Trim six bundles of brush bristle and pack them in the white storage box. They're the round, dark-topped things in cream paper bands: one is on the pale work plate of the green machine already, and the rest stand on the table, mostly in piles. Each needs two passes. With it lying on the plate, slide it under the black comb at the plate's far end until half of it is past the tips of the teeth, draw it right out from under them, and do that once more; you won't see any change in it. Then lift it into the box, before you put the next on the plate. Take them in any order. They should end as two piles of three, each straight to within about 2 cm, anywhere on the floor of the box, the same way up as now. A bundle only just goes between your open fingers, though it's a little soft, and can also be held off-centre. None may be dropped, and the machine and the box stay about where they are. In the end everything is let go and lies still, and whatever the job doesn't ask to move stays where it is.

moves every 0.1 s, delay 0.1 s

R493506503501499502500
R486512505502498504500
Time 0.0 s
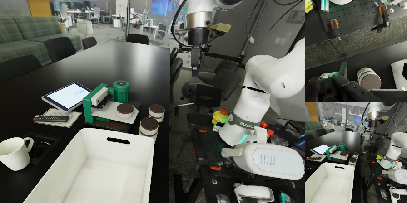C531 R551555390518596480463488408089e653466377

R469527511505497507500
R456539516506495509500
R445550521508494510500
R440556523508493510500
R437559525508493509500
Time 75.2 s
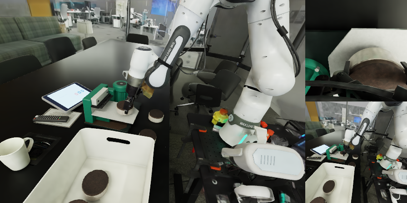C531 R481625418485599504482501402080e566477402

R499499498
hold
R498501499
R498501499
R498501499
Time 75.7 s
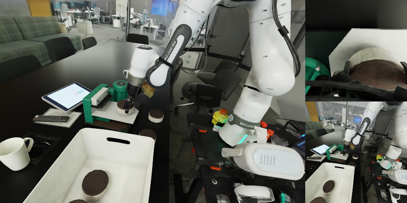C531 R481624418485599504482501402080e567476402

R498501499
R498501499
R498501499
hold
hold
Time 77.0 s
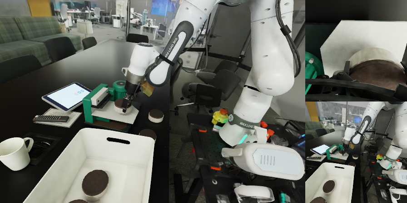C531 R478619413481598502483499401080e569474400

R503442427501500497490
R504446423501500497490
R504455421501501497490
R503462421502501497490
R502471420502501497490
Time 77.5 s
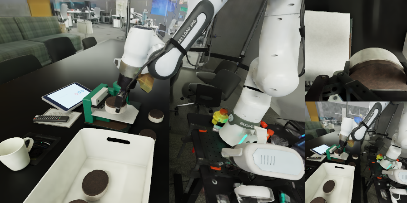C531 R475601384480598501488498401080e579466388

R499477420502501497490
R494485420502501497490
R491492421503501498490
R488507424503501498490
R486522425503501498490
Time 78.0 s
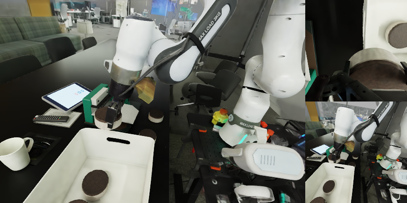C531 R475594348481598499490497400080e578466378

R485544434503501497490
R484561443503502497490
R484575459503502498490
R482583471503502500490
R482578482503502501490
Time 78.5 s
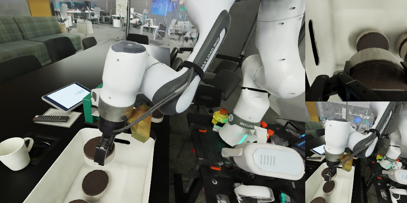C531 R474610327484599499492498400079e566474372

R483569489503502501490
R484552494503502502490
R484538497503502502490
R485525499503502503490
R487517500503502503490
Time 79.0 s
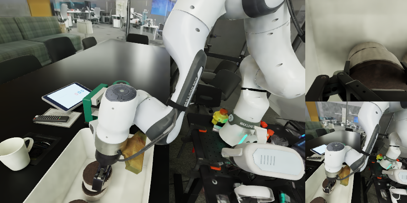C531 R473632323485599499491498400079e554488366

R488511501503502503490
R490509501503501502490
R491506502503501502490
R491504502503501502490
R492503502503501502490
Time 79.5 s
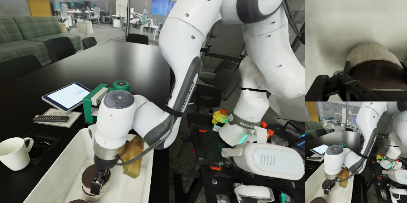C531 R472636322485599499491498400079e551491365

R492503502503501502490
R493503502503501502490
R494503502502501502490
R496502501
R498501501
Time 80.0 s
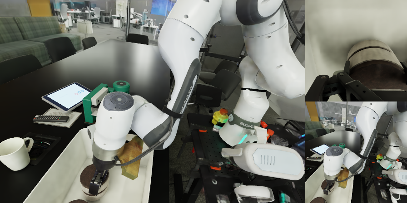C531 R470636323483599501490500400079e551492364

hold
hold
hold
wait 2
R501500500500500500514
R501500500500500500510
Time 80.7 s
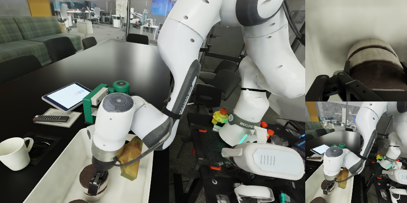C531 R470636323483598502490500401079e551492364

R501500500500500500510
R501500500500500500505
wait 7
R503490500
R504479500
R506456500
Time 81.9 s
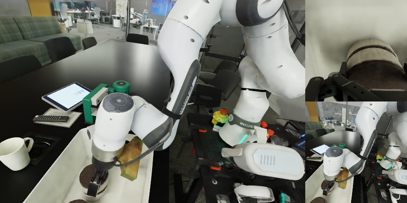C531 R470636323482598502490500401089e552491364

R510435501
R519420510
R527412521501499497500
R541419540502498496500
R552429555502498496500
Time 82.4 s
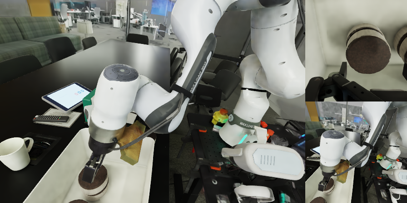C531 R469614323479598501489498401089e562480368

R562446567502497496500
R569458574502497496500
R573470577502497496500
R573477576501497497500
R572488574500497499500
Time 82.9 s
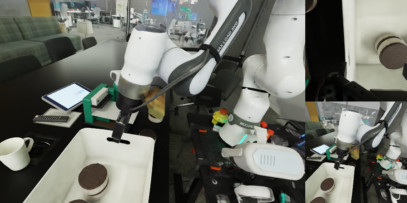C531 R486597346482598502489500401089e584464376

R569496573500496500500
R565514571500496501500
R561528567500497501500
R552547557500497501500
R544560548
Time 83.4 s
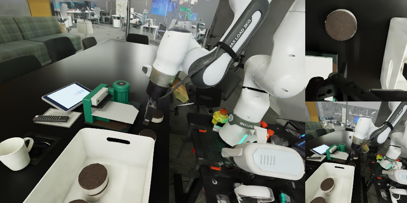C531 R507601372483599501491500400089e600459379

R533571536
R524579529500497499500
R516576520e407538503
R511573515
R505556510
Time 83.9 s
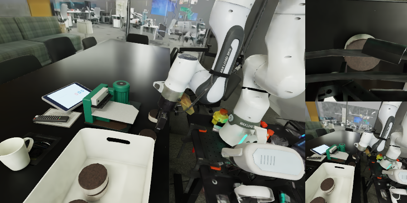C531 R520623385482598501493499400089e584464383

R499541508
R495525506
R494513504
R494506503
R495503502
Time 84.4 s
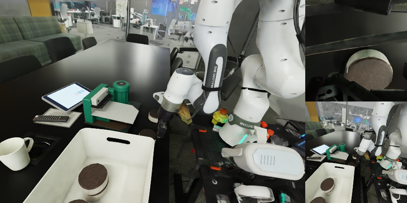C531 R522635387483599501493500400089e567473381

R496502501
R497502501
R497502501
R498502501
R499502501
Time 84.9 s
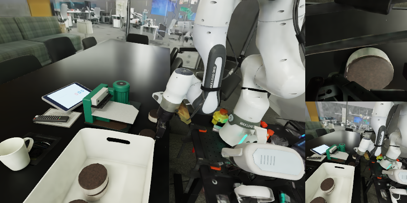C531 R521635387483599501494500400089e567473381

hold
hold
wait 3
R500508500
R500517500
R499527501
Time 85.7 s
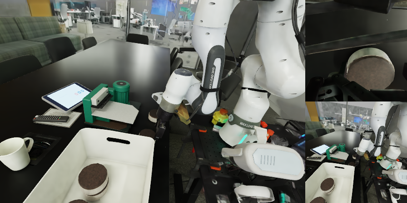C531 R521636387483599501494500400089e565475381

R497535501
R490534502
R484530502
R480521500
R480513499
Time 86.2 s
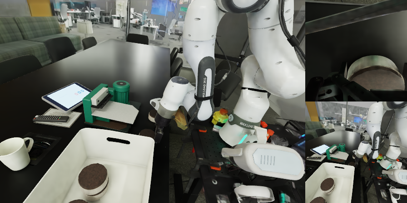C531 R519646388484599501494500400089e556483380

R486506497
R492503498
R498502498
hold
R501501498
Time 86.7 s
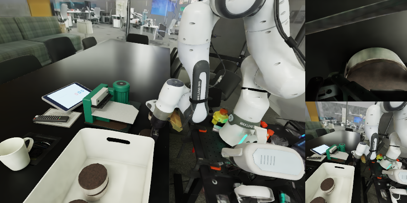C531 R514648388482598501495501400089e553486380

R501501498
hold
hold
hold
hold
hold
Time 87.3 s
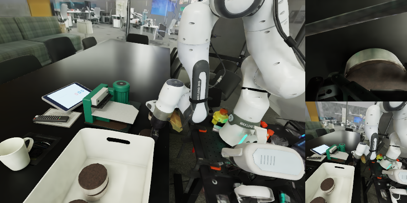C531 R515648387483599501494500400089e553486381

hold
hold
hold
hold
R500499501500499500460
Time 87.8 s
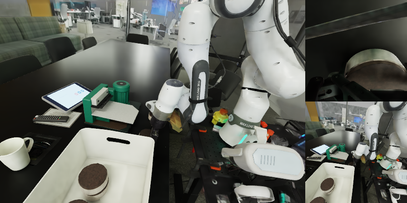C531 R515648387483599501493500400089e553486381

R500499501500499500460
R500499501500499500460
R500500501500499500460
R500500500500499500460
R500500500500499500460
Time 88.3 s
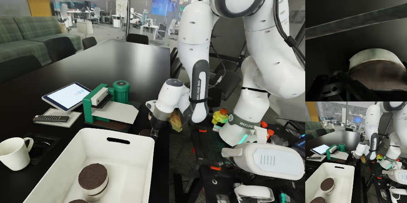C531 R515648388483599501493500400079e554486381

hold
hold
hold
hold
R500489500
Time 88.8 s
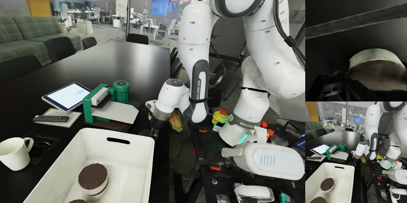C531 R515648388483599501494500400079e555485381

R500479500
R500454501
R500430500500501501490
R496413505
R494404509500503502490
R485416521500504502490
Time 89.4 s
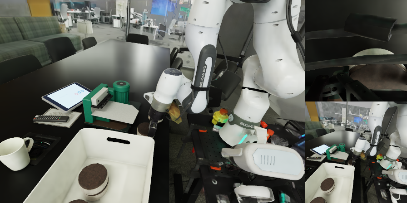C531 R510631388484599500493499400079e568473386

R479432533501504501490
R467462545501505501490
R454486549501505500490
R443506549500506500490
R435519548498506500490
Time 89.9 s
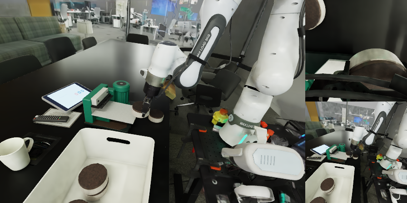C531 R500613403483598504488501401079e584465392

R439529542498505500490
R445534537498504500490
R460533525
R472529515
R482520507
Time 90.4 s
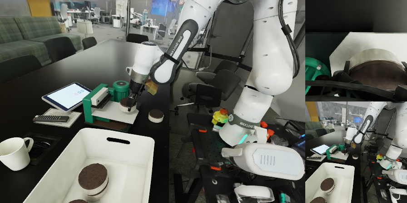C531 R483620417483599503482500402079e571473402

R489511502
R492504500
R494501500
R495501500
R496501499
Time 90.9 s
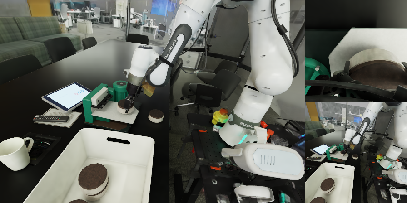C531 R481624419484599502482499402079e567477404

R496502499
R497502499
R497502499
R498501499
hold
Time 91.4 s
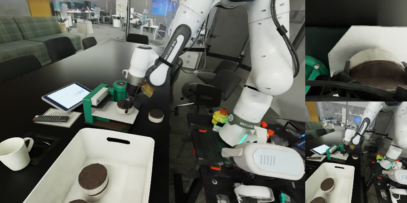C531 R480624418484599503483500401079e567477404

hold
hold
hold
R494507501
R488514502500500499490
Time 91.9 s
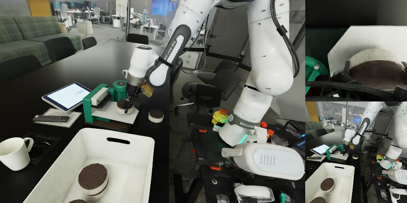C531 R480624418484599503482500402079e566478404

R478519504
R470521505500500498490
R460516507
R453511509
R447507510
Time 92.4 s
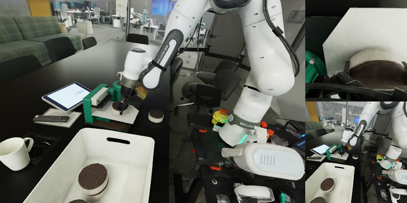C531 R470628420483599503482500402079e560484405

R445507510
R455506508499500499490
R465505505499500500490
R479504502
R487503500
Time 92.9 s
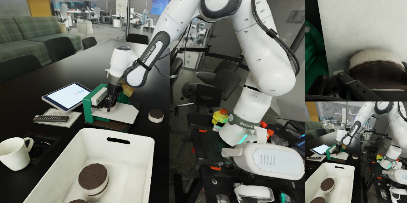C531 R455628424482598505482501402079e554491406

R506503497
R522502494
R540502491
R558501487
R574502485498500497490
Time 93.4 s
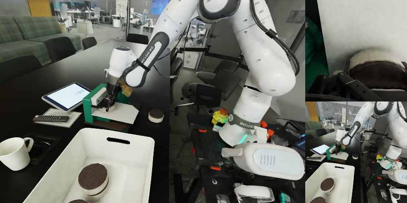C531 R454628423480598505482501402079e554491406

R583502484498500496490
R577503485498500494490
R569504487498500493490
R540506493498500493490
R515507497499500495490
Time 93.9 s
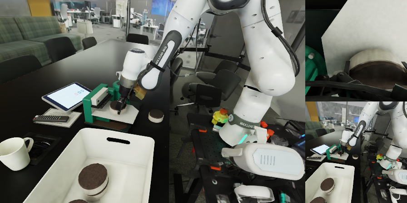C531 R471628420481598504482500402079e560484404

R489507502499500496490
R470507506499500496490
R453507509499500496490
R442507510498500497490
R451506506498500499490
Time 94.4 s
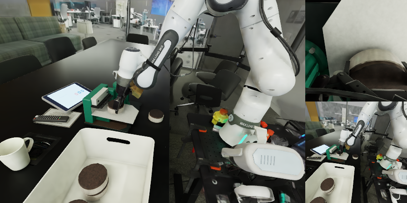C531 R463628423484599505482502402079e558486405

R462505503498500501490
R477504500
R486503498
R506503495498500498490
R522502492498500498490
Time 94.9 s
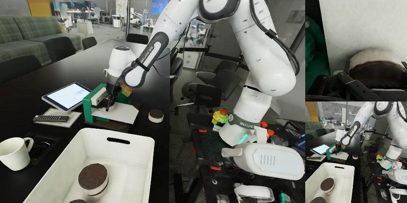C531 R453628424481598505481502402079e554491406

R540502488498500498490
R558501485498500498490
R574502483498500497490
R583502482498500496490
R576500485498500496490
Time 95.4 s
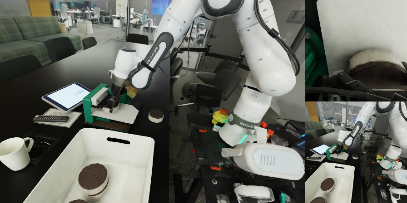C531 R461628422479598505482501402079e556488405

R567499487498500495490
R552494490498500496490
R540489493499500497490
R529486495
R521484496
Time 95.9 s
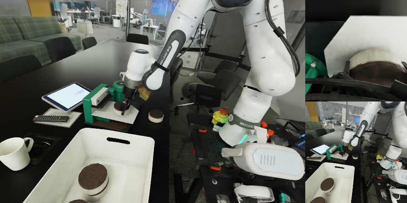C531 R477628419483598504481501402079e563481403

R515485497
R512488497
R511491497
R511492497
R511493497
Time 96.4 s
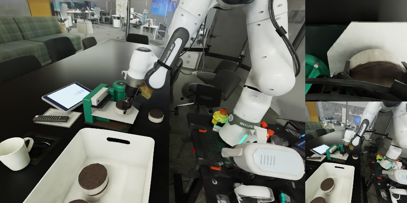C531 R478626419482598505481501402079e565478402

R510493497
R509493498
R507494498
R504497499
R502499499
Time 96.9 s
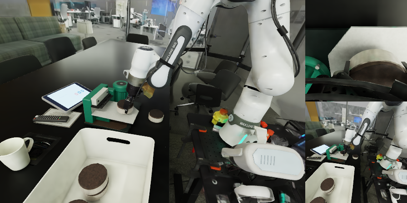C531 R480624418482598504481500402079e567477402

hold
hold
R499502501
R499502501
R498501501
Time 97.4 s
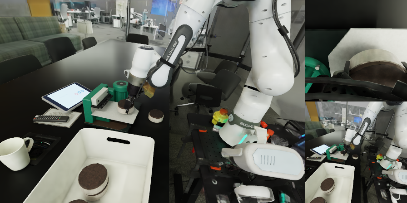C531 R481624418483598503482500402079e567476402

R498501501
R498501501
R498501501
R497501501
R497495498
R497489495
R496480478
R496472464500499500490
R496461445
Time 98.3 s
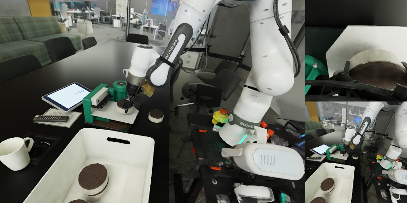C531 R480622416483598503482500402079e568475401

R497454431
R499450422500501500490
R501450419500501500490
R502455419
R502461421501501500490
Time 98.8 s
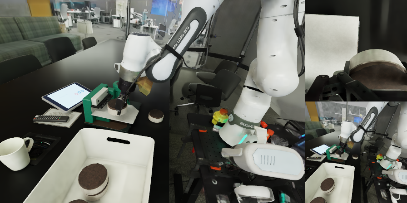C531 R475606389483599502486499401079e575469390

R501470420
R498477418
R494486417501501500490
R490493417
R487503418
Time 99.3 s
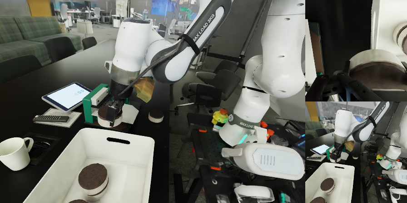C531 R475595353484599501488499401079e578466379

R485512417502501501490
R483521416
R481526415501500500490
R480531416
R478535417
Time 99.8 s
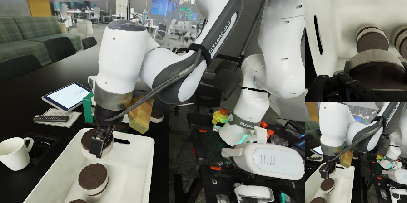C531 R473598323484599501490499401079e572471371

R478543422
R478549426502501502490
R480555443
R482558459502501502490
R484552478502502502490
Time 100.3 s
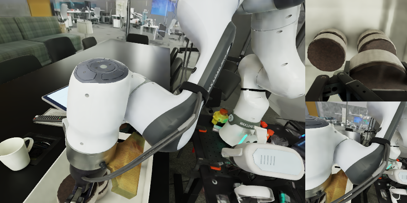C531 R470613294485599500491499400079e559485359

R484544490502502503490
R486531496501501503490
R487522496501501504490
R490516496500501504490
R491513495500501505490
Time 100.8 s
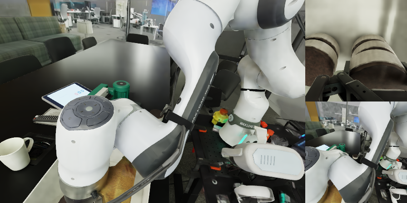C531 R469623293487599502490501400079e553493355

R493511495500501505490
R493509496500501504490
R494508496500501504490
R494508496500501504490
R494508496500501504490
